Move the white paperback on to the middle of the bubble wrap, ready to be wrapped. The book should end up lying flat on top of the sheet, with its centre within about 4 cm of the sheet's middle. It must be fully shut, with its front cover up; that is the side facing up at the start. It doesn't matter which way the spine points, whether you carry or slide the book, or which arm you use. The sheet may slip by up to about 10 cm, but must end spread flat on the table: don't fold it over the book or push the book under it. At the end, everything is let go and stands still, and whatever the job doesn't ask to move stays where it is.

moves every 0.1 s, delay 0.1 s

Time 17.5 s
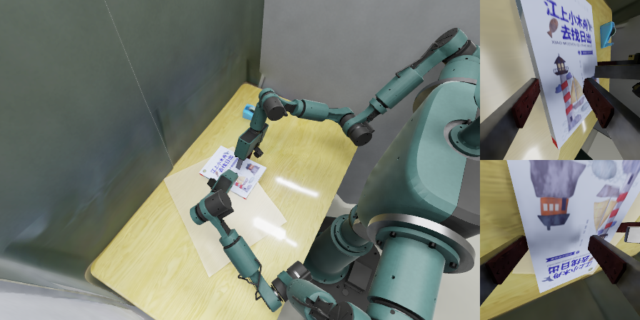C559 R497721380474593472451463421065e585678396 L484720359524571566550433554046e519698268

R494500485497499502500 L496501490
R494500486498499502500 L497501489
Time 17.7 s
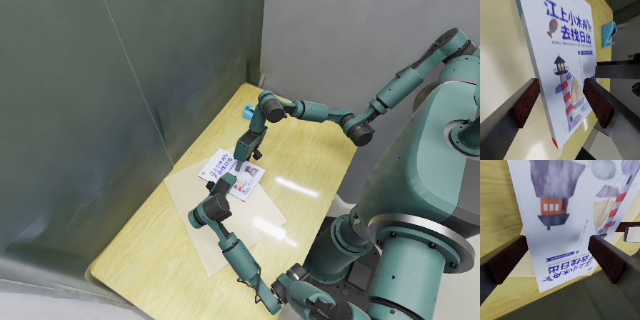C559 R496721378474592471452461421065e585678395 L483721356524571566550433554046e519699266

R495501485498500501500 L497501489
R495501485497500501500 L497502489
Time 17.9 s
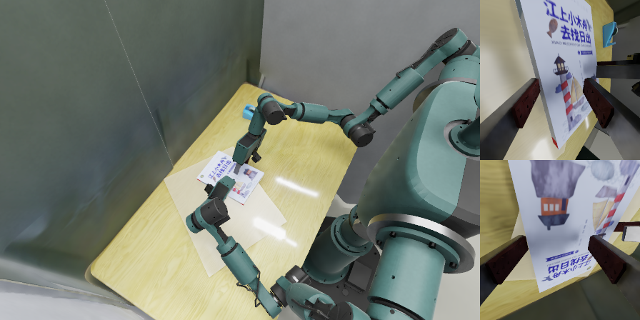C559 R495722375473591470452460422065e584678394 L482721354524571566550433554046e518699264

R494500486497500502500 L497501490
R494501486498500502500 L497501490
